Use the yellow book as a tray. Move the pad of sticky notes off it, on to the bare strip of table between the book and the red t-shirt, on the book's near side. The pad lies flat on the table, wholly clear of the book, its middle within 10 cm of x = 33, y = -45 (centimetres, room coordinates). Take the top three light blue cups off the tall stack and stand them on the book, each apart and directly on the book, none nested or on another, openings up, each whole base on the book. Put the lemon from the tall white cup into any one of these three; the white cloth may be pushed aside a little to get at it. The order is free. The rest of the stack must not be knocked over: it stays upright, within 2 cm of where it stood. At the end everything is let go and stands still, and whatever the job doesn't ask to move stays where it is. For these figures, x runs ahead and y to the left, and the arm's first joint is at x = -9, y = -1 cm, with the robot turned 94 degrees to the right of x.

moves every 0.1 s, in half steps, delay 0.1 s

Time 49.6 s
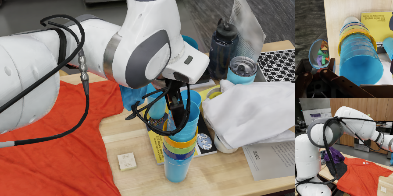C550 R515675385519598503482501598088e432582291

R533502499
R533500499
R533496502
R533492502
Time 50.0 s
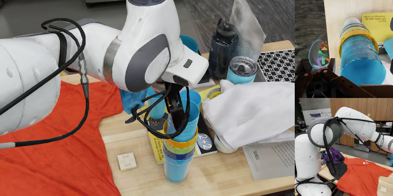C550 R515677385519598503482501598088e432582291

R533490502
R533488502
R533488502
R530488502
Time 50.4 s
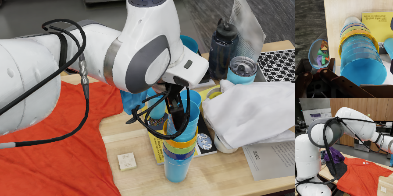C550 R516676385519598503482500598088e432582291

R524490505
R514492506
R506496506
hold
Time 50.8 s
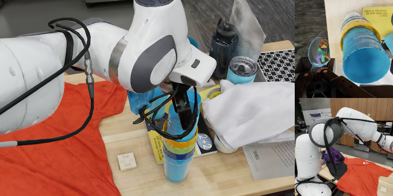C550 R520675385520598504482500598088e432583292

hold
hold
R499500496
R497498494
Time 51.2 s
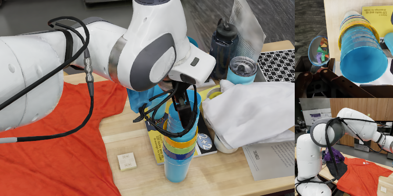C550 R520675385521598503482500598088e432583293

R496498496
R496498496
R496498496
R497498497
R496498499
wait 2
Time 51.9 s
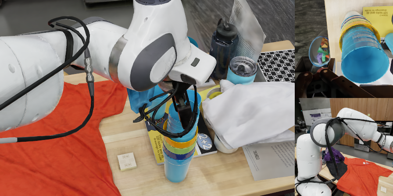C550 R520675385521598503482501598088e432583293

hold
R497498500501500501460
R497498500501500501460
R497498500501500501460
R499500499500500500460
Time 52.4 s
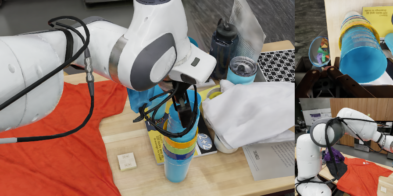C550 R520675385520598503482500598074e432583293

R499500499500500500460
R499500499500500500460
R499482499
R499466499
R500426500
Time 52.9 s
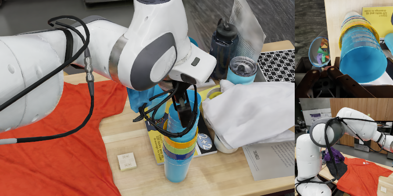C550 R519674385520598503483500598074e432583292

R500394500
R503362500
R504344499
R500350517499506496490
